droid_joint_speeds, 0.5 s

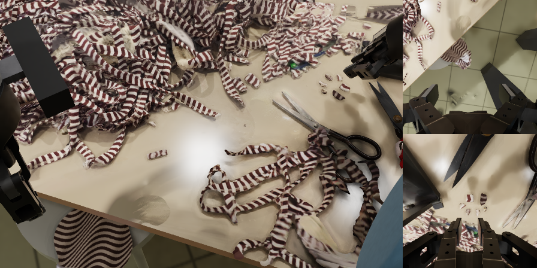R joints -187 -45 72 -123 -63 103, 793 -94 75, 14 45 -88, -95 31 1, 24. L joints -203 -117 118 -91 -90 19, 330 253 297, 1 -1 -100, -67 -74 0, 85. Camera 163 -2 768, 50 16 -85, 31 -95 0

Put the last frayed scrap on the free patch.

[0.00, -0.01, -0.01, 0.02, 0.00, 0.00, 0.72, 0.01, 0.01, -0.02, 0.03, -0.01, 0.00, 0.00]
